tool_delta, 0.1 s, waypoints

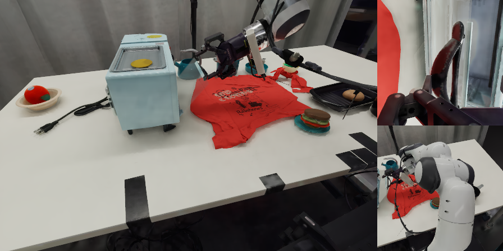R 35 238 623, -90 42 -13, -42 -91 -6, 89. Camera 391, -2 62 78, 100 3 0

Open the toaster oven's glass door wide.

R502503499499501500499
